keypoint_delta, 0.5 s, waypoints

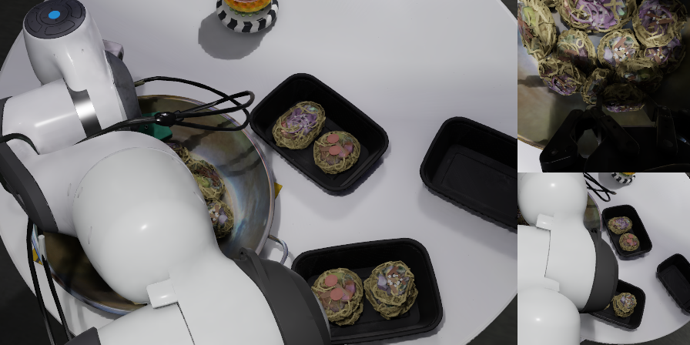R -227 1062 576, 1 100 0, -85 0 -53, 65. Camera 1105, 0 88 47, 100 0 0

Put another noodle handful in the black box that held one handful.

R500497500461499475539499525
